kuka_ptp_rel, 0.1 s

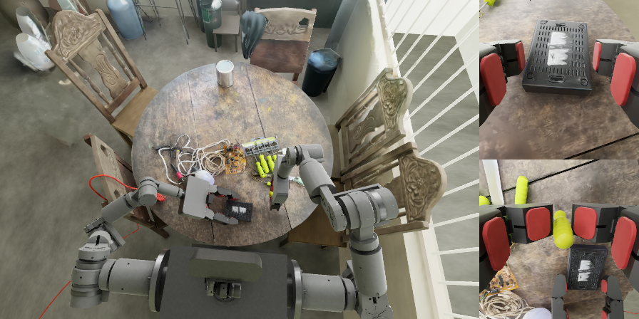R joints 39 108 93 70 10 58 101, 393 -176 100, -1 0 -100, -100 1 1, 2. L joints -105 -66 139 -118 -59 64 34, 324 8 33, -3 -79 -61, -100 3 2, 106. Camera 28 -24 1317, 40 2 -91, 8 -100 1

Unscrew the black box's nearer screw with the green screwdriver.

R: GRIP(0.0)
L: PTP_REL {A1 0.03, A2 -0.04, A3 -0.03, A4 0.23, A5 -0.24, A6 -0.06, A7 0.73}
